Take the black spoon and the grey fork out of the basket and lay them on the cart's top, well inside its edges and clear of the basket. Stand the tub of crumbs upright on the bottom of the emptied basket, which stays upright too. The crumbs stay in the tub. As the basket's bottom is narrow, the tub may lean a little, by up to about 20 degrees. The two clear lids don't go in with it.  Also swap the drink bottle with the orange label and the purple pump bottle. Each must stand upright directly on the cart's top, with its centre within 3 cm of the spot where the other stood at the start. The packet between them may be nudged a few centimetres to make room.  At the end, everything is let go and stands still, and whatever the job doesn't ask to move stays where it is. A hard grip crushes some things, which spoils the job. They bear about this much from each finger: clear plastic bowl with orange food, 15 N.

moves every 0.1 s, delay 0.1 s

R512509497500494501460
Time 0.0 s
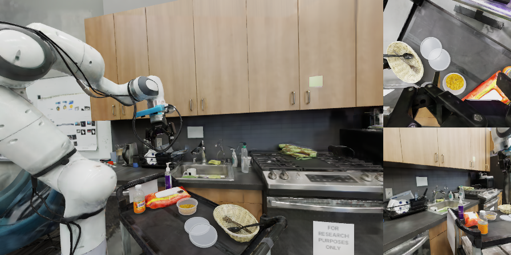C502 R465529429512597479406518529088e398460339

R523518494499489501460
R524518494499489501460
R530523491499486501461
R533525491499484502472
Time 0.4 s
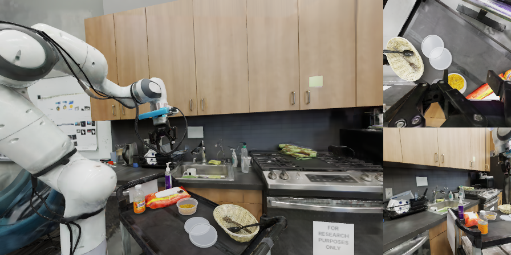C502 R469533429512597480404517522059e399460339

R536527490499482501482
R538529489499481502493
R539530489499480502500
R538529490499480502500
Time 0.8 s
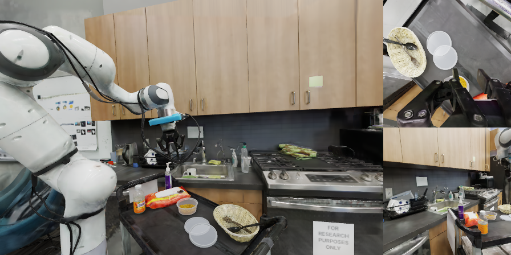C502 R479541426513597481401515506036e402459341

R538529490499480501500
R538529490499480501500
R537528490499480501500
R538529490498480502500
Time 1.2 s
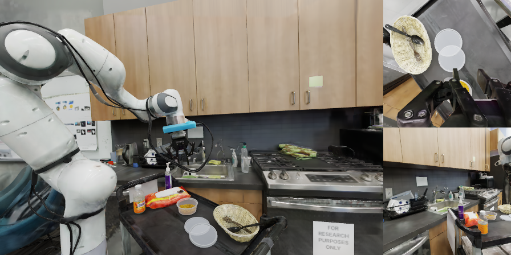C502 R490549423515598483402513487036e407458343

R539529490498480502500
R539528490498481502500
R540529490498480501500
R540529490499480501500
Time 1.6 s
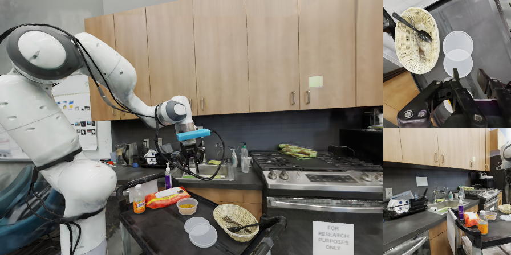C502 R501558420515598485405510469036e412456348

R539528490499480501500
R540529490498480502500
R541529489498480501500
R541527491498481501500
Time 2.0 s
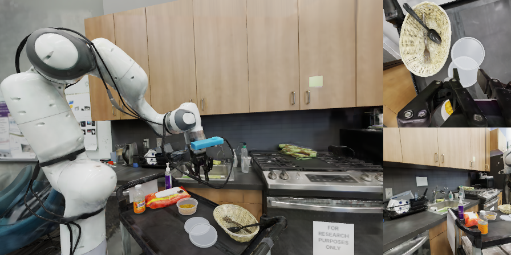C502 R510565418516598488412508454036e418455352

R543527491498480501500
R545527492497480501500
R543526493498481502500
R543527494498481502500
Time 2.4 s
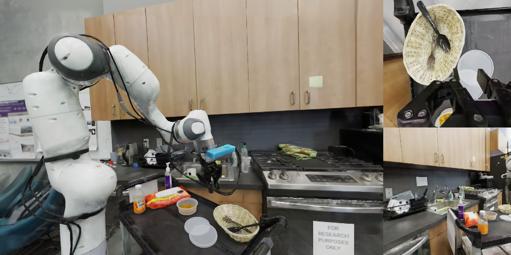C502 R521574414517598490422507437036e425455359

R544528495498480502500
R544527495498481502500
R545528494498481502500
R545528494498481501500
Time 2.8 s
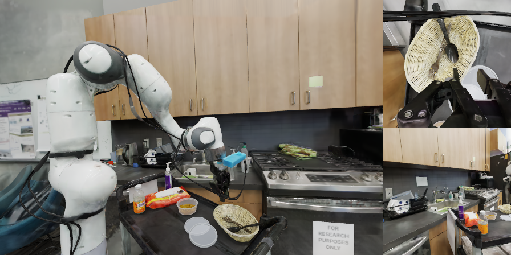C502 R532583411516598492437504422036e434457371

R543527493498482501500
R535520493498486501500
R531517493498488501500
R527513496499490500500
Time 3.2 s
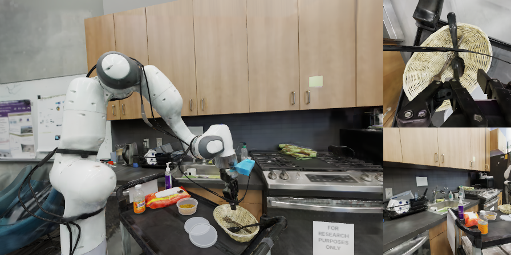C502 R542591409515599493450502413036e442460381

R524511498500490500500
R522510498500492500500
R519509498500493501500
R517507498500494501500
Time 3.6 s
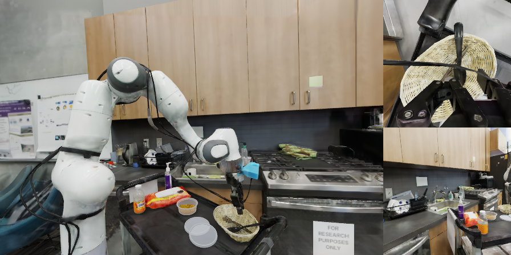C502 R547595408515599494458500409036e446463385

R515506499500494500500
R514506499500495500500
R513506500501495500500
R512505500501496500500
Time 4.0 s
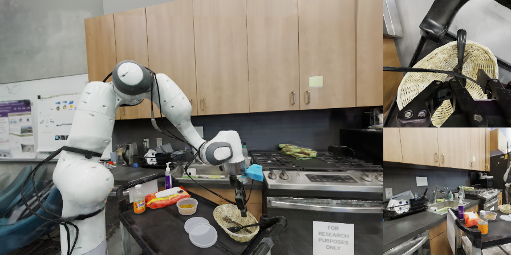C502 R550597407515599493463499407036e449465387

R510503500501497500500
R508501500
R507500501
R506499501
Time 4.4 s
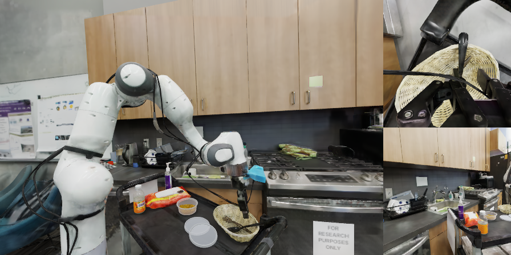C502 R552598407515599493465499406036e450466388

R505499501
R504499501
R503500500
hold
